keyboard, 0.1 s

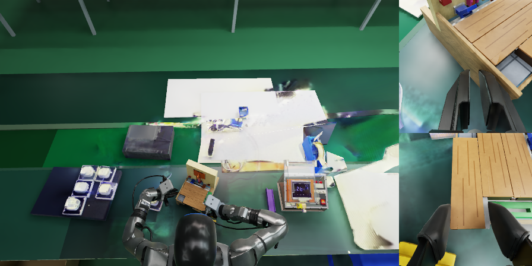R 14 1098 336, -73 60 31, 39 1 92, 40. L -123 1107 417, 74 57 35, 43 0 -90, 9. Camera 1178, -1 82 57, 100 1 0

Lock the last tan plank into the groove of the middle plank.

R> w1 z13 L> x1
